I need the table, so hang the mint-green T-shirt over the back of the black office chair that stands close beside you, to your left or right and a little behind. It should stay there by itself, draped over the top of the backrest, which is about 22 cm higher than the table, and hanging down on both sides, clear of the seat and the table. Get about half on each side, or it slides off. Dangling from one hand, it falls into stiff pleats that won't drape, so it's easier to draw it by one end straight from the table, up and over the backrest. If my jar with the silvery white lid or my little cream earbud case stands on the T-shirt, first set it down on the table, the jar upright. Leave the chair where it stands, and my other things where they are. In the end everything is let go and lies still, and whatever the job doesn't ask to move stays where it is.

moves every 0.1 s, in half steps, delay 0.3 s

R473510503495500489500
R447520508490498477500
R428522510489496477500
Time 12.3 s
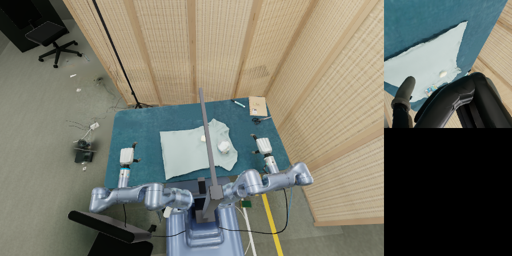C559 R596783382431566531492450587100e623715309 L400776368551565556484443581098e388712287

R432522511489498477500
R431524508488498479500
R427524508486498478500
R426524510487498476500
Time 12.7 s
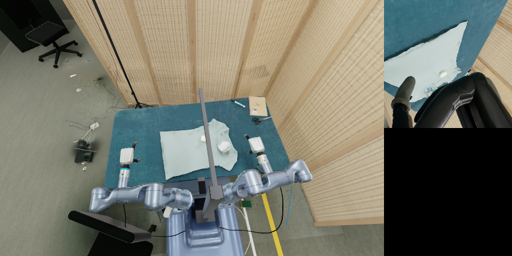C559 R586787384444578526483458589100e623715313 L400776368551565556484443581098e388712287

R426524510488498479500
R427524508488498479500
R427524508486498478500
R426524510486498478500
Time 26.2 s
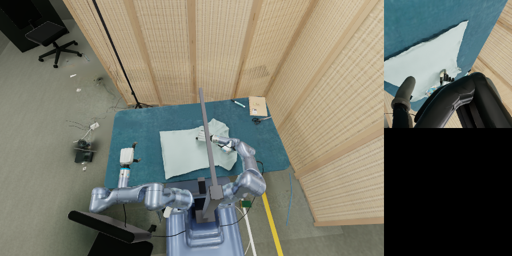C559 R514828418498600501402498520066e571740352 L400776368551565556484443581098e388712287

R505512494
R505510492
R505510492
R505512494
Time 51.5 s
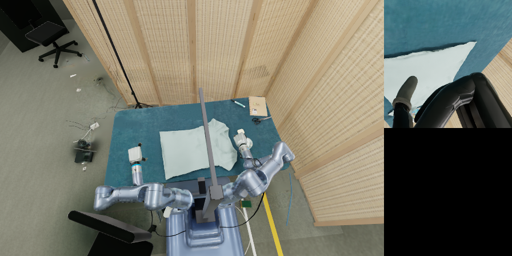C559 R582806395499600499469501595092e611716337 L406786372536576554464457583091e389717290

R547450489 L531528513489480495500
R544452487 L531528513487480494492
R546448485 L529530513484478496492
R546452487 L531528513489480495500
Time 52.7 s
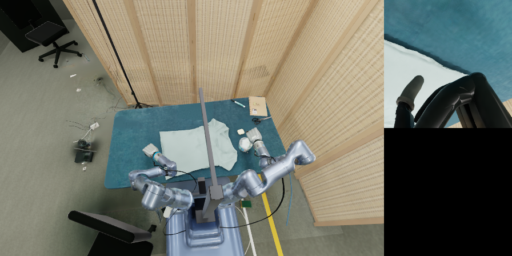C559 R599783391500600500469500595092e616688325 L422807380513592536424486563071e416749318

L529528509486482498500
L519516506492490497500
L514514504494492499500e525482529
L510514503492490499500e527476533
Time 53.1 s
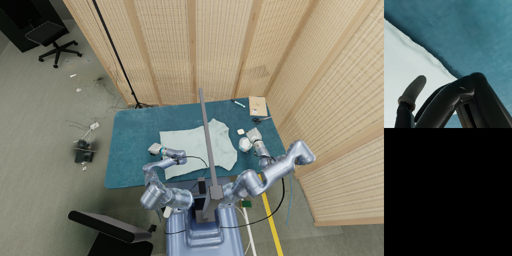C559 R599783390500600499469500595092e616688325 L428814383508596525413494549064e432752328

L511510507492492501500
L509508509496492500500
L513512506494494499500
L512512503494494499500
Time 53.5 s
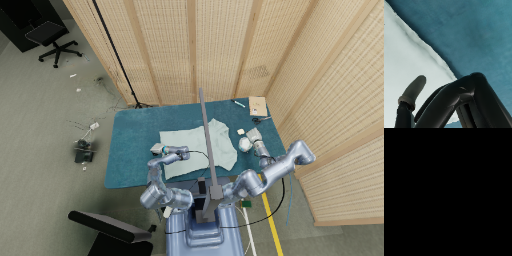C559 R599783390499600499469500595092e616688325 L430818384507598521410497542064e438749334

L512512503494494499500e530480521
L508508503496496500500e520478520
L504500504
hold
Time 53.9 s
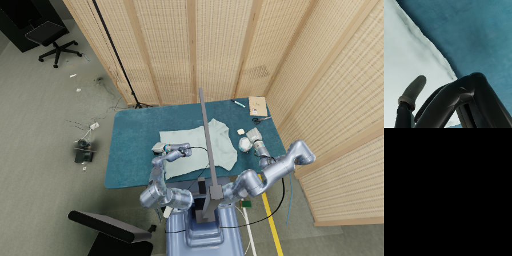C559 R599783390499600499469500595092e616688325 L432819385506598518408499538064e444748336

hold
hold
L498518502
L498532502
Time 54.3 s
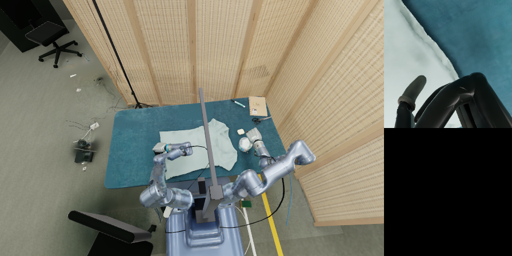C559 R599783390499600499469500595092e616688325 L433820385506598516407500537064e446746338

L504536498
L504520500
L502516500
L502518500e511492507
L504520498e513492508
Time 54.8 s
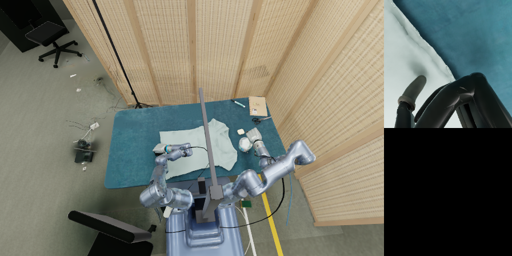C559 R599783390499600499469500595092e616688325 L433825385506598516407499536064e449747338

L504512500
L504510500500498498481
L504510498500500498481
L505512494498500498479
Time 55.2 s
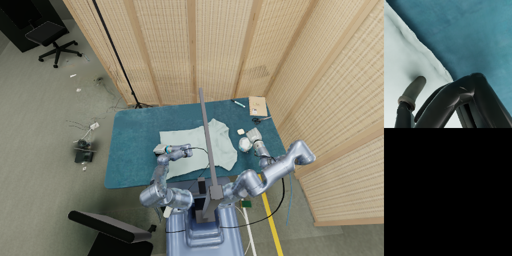C559 R599783390499600499469500595092e616688325 L432828385505598517407499537064e451746339

L503512494498500498488
L503514494498500498481
L505516494498500498487e508494505
L509518493498500496481e509492505
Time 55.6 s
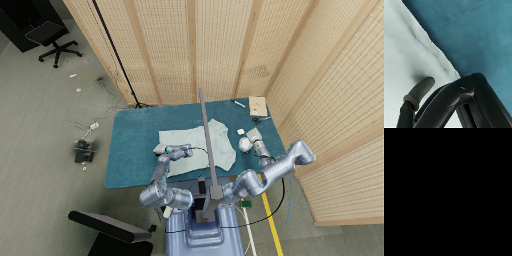C559 R599783390499600499469500595092e616688325 L432829386505598517407498536033e452746339

L511516495496500496487
L508512497498500498493
L508508497498502498493
L508508497498502498493
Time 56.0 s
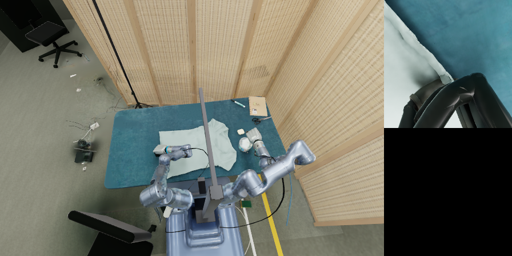C559 R599783390499600499469500595092e616688325 L432830386505598517407498536011e453745339

L508506497
L506506497
L506506497
L506506497
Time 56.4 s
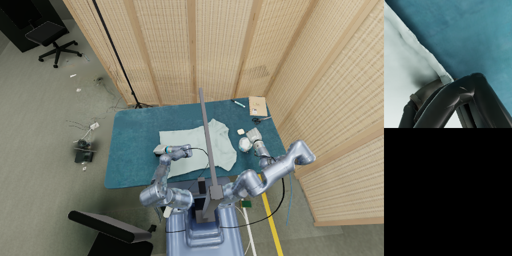C559 R599783390499600499469500595092e616688325 L432831386505598517407498536011e454745339

L504506496
L504504496
L504504496
L504504496
L504504498
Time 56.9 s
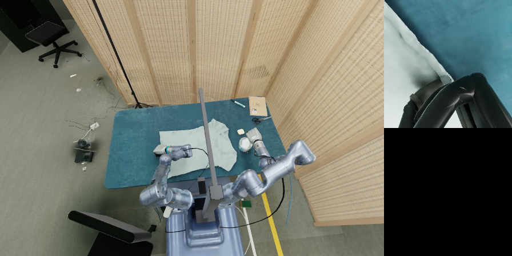C559 R599783390499600499469500595092e616688325 L432831386505598517407498536011e454745339

L504504498
L504504496
L504504496
L504504498
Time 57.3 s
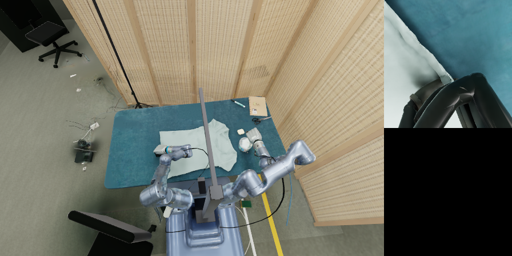C559 R599783390499600499469500595093e616688325 L432831386505598517407499536011e454745339

L502504498
L502504498
L502504498
L502504498
L502484498
L502466498
L491452495
L474442495502494504494
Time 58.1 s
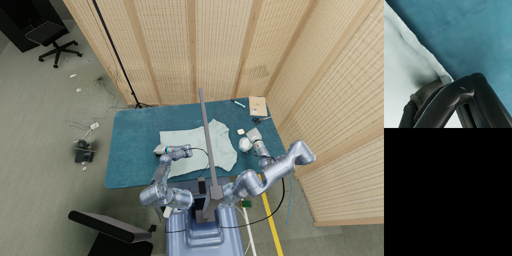C559 R599783390499600499469500595093e616688325 L432831386505598517407499536011e454745339

L462444484499490508494
L456446475499486508494
L453450471499486508494e462472512
L453450473499486508494e462468512
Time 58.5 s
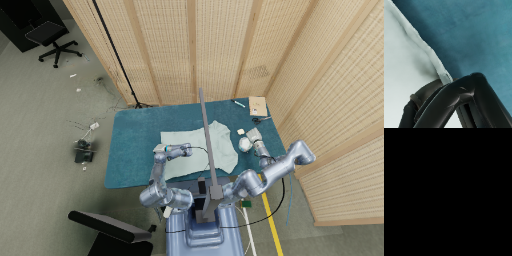C559 R599783390499600499469500595093e616688325 L433823383507599515407501536011e446742341

L463464486499492508494
L478480498501496506494
L490492501
L490492501
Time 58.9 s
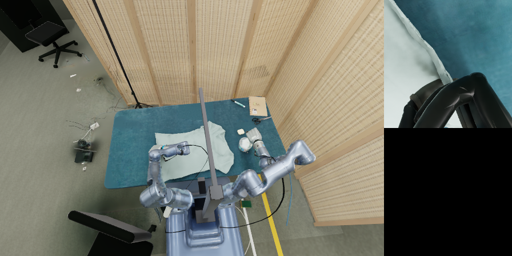C559 R599783390499600499469500595093e616688325 L427816378504599514404500529011e440738343

L490492503
L490492503
L492494503
L496496502
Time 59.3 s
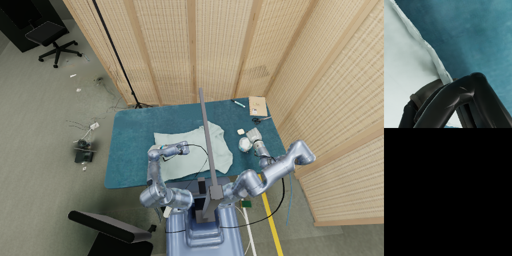C559 R599783390499600499469500595093e616688325 L426814377502599513404499527010e439737343

L498496502
hold
hold
hold
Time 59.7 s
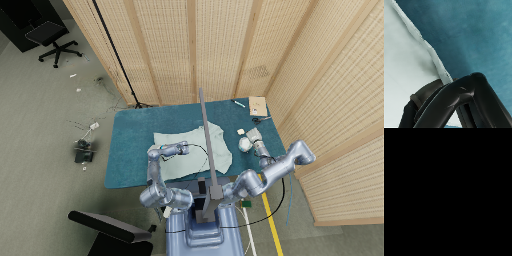C559 R599783390499600499469500595093e616688325 L425814377501599514404497527010e439737343

hold
L478492479498494502494
L458484461498490504494
L447480450495486506494
L447480450495488506494
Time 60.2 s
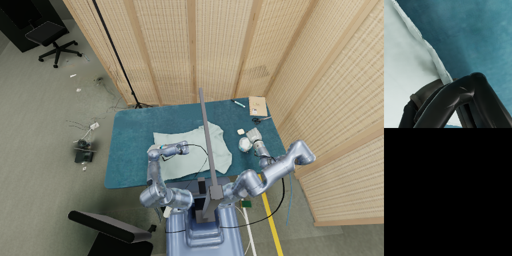C559 R599783390499600499469500595093e616688325 L424813377501599514404497527010e438737343

L447480450495488506494
L447480450495486506494e458476493
L447480450495486506494e458472495
L447478450495488506494
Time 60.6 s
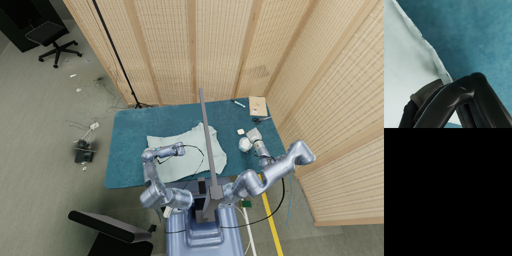C559 R599783390499600499469500595093e616688325 L415809368496599512402494519010e430736341

L447480450496488504494
L447480448496486504494
L447478448495486506494e463466492
L451478448495486506494e468460494
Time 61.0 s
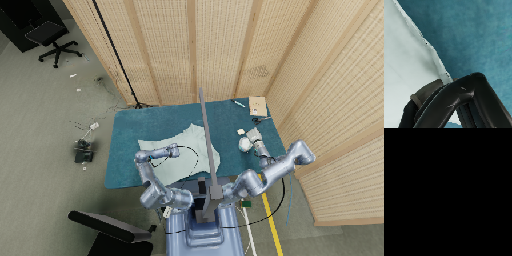C559 R599783390499600499469500595093e616688325 L404805359491599509401491510010e422732339

L453476449495488506494
L454476447495488506494
L456476443495488506494
L458474443496486504494e471458489
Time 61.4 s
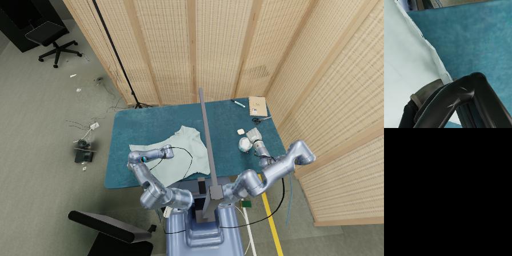C559 R599783390499600499469500595093e616688325 L394801349487599505401487501010e415727337

L460472439496486504494e475450493
L462468443495488506494
L466470442494488503494
L469468438494486501494
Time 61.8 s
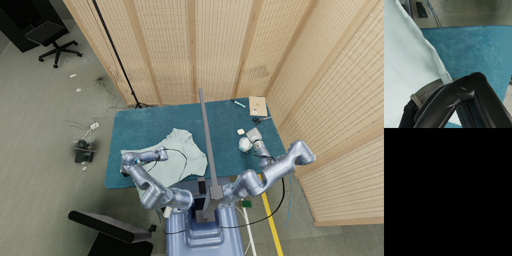C559 R599783390499600499469500595093e616688325 L386796338484599502402484492010e408722333

L469468438496486502494e479450486
L473468437496486504494e485444490
L477464437494486501494
L479466439496488502494
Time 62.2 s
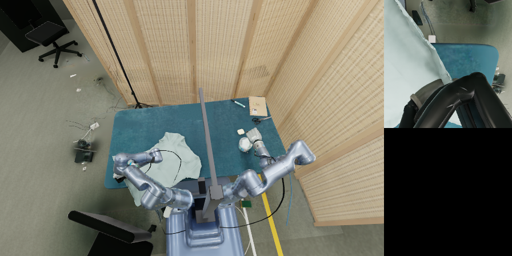C559 R599783390499600499469500595093e616688325 L379790327481598497403481484010e403714329

L479464437496486502494
L483464436494486501494e492448485
L485464436496486502494e497442490
L487464438496488502494
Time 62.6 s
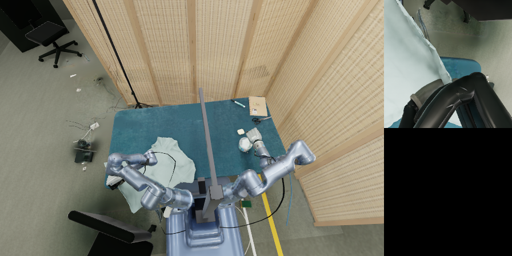C559 R599783390499600499469500595093e616688325 L374783315480598493405479476010e400705325

L485462436496488502494
L485464434496486502494
L485464434496486504494e499454476
L485464432494486503494e501454476
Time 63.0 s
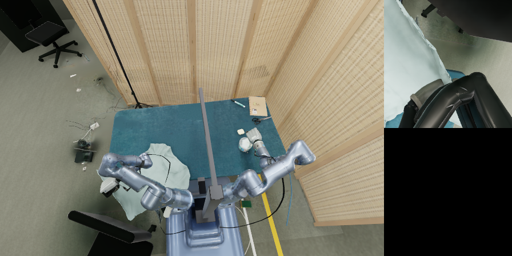C559 R599783390499600499469500595093e616688325 L371776303480597488408477469010e398696321

L487464436494488501494
L485470434496486502494
L484472430496486502494
L484474430496486502494
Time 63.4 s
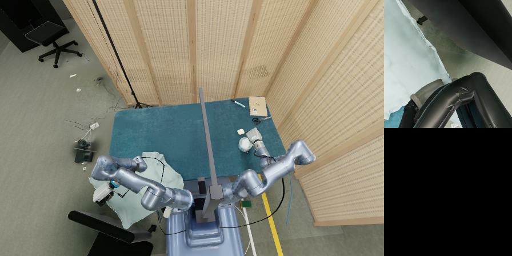C559 R599783390499600499469500595093e616688325 L368769290479596483412474461010e397688315

L484478430498488502494
L484482428500490500494
L484484428500490498494
L482488428504492498494
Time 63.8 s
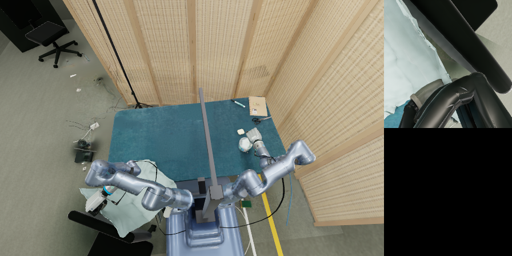C559 R599783390499600499469500595093e616688325 L365764277480596479416472454010e396681307

L480492427506492499494
L482494426506492497494
L482498426506494497494
L480500425506494497494
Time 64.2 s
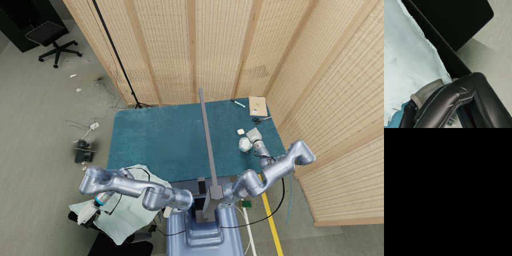C559 R599783390499600499469500595093e616688325 L361761263482596480418474449010e397674298

L482502426506494497494
L480504427506494499494
L482506424506494497494
L482506426506494497494
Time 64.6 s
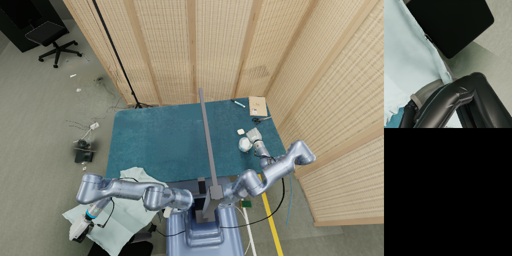C559 R599783390499600499469500595093e616688325 L357761249485598484419478445010e400669290

L482506426506494497494
L482508428506494497494
L482508426506494497494
L484518428507492495494
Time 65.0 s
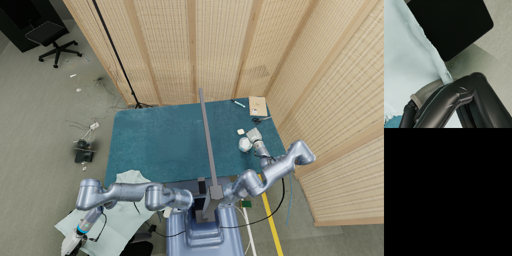C559 R599783390499600499469500595093e616688325 L352763235487598488421483441010e402667285

L486524428507492495494
L487528432509492495494
L491540439513494493494
L492554445519496492494
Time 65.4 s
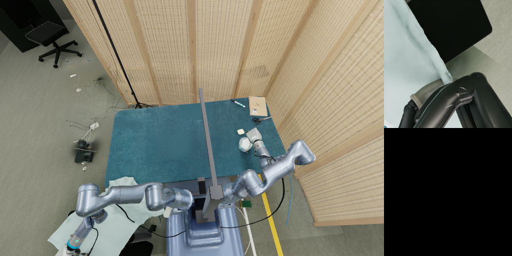C559 R599783390499600499469500595093e616688325 L348765222489599493423487437010e401669280

L495558451519496490494
L500564466521498490494
L502574480525498491494
L508578487525500491494
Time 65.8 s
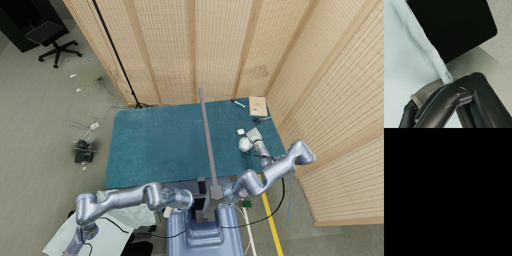C559 R599783390499600499469500595093e616688325 L344773211493600502425496434010e399675273

L508578497523500490494
L512578503523498490494
L511578509523498490494
L512576515523498492494
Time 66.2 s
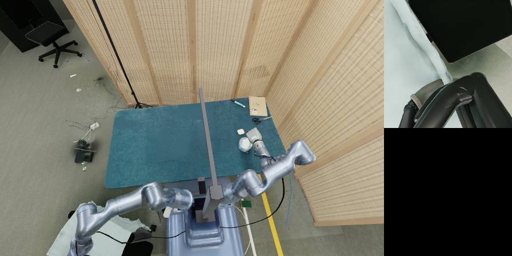C559 R599783390499600499469500595093e616688325 L343786207498598518425511435010e398683265

L516574522523500492494
L515572524521500492494
L517568530519500494494
L518566540517498494494
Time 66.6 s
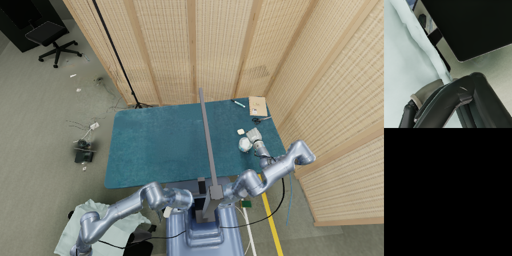C559 R599783390499600499469500595093e616688325 L344800209503594533426525438010e397693259

L519564544517498494494
L519558550515500494494
L520556555515500496494
L516550552515500496494
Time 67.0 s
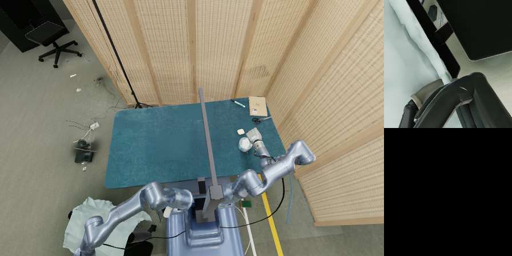C559 R599783390499600499469500595093e616688325 L346813216507589545427535441010e397702256

L514532534510498497494
L511526527508500497494
L511526527506500497494
L513526528506500497494
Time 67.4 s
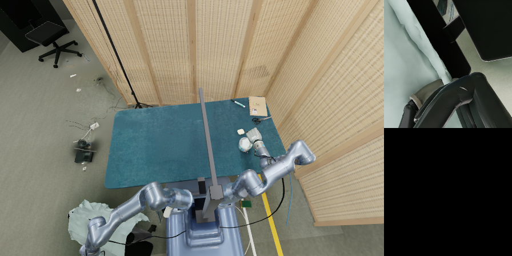C559 R599783390499600499469500595093e616688325 L349822225510585552428542445010e397708256

L510522523506498499494
L508518519506498499494
L508516515
L506514515504500498494
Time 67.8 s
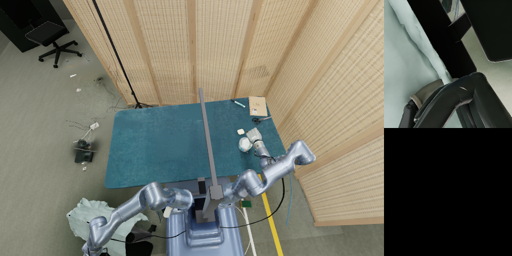C559 R599783390499600499469500595093e616688325 L351826229511583555429545446010e397710257

L506514515
L506512515504500498494
L504512515
L505508509
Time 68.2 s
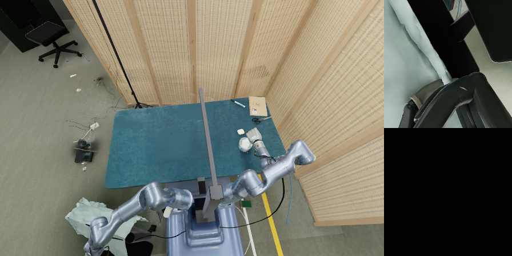C559 R599783390499600499469500595093e616688325 L352829232511581557429547447010e397712256

L503504506
L504502502
L504502502
hold
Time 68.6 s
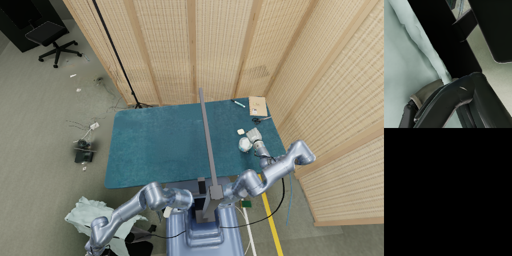C559 R599783390499600499469500595093e616688325 L352830234512580558429548448010e397713257

hold
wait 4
L500500500502500498539
L500500500502500498539
L498500500500500500526
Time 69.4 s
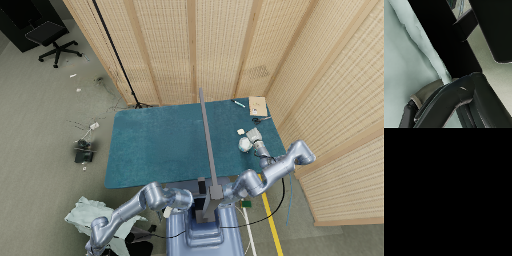C559 R599783390499600499469500595093e616688325 L352830234511580559429548448010e397713257

L500502502500500500507
hold
hold
hold
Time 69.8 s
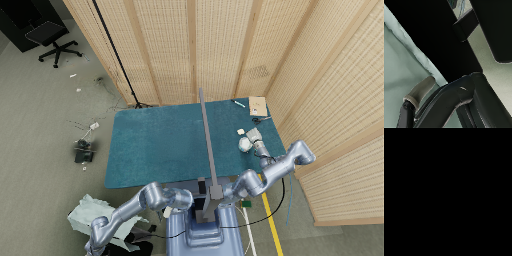C559 R599783390499600499469500595093e616688325 L352830234512580559430549448039e397713257

L492492477500500500509
L487484456500500500509
L485468440494500501513
L486458440492500503510
